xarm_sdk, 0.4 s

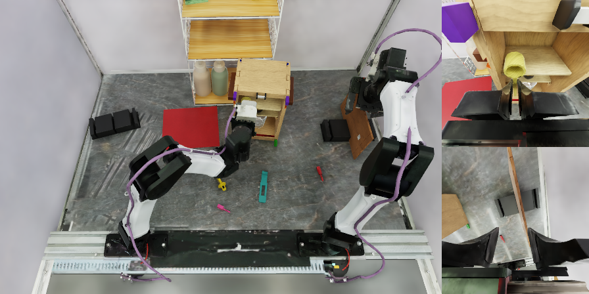R 385 -418 182, 46 -11 -88, -23 -97 0, 70. L 405 -49 153, 99 -13 0, -13 -99 2, 8. Camera -189 12 955, 50 2 -87, 0 -100 -3
right.set_servo_cartesian([385.2, -418.5, 182.4, 179.8, -28.4, -13.5])
right.set_gripper_position(710)
left.set_servo_cartesian([405.1, -49.4, 153.3, 83.8, -89.1, 88.5])
left.set_gripper_position(85)

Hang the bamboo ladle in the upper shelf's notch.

right.set_servo_cartesian([385.1, -418.6, 182.4, 179.8, -28.4, -13.5])
right.set_gripper_position(717)
left.set_servo_cartesian([408.7, -49.2, 148.2, 190.8, -88.9, -18.5])
left.set_gripper_position(0)
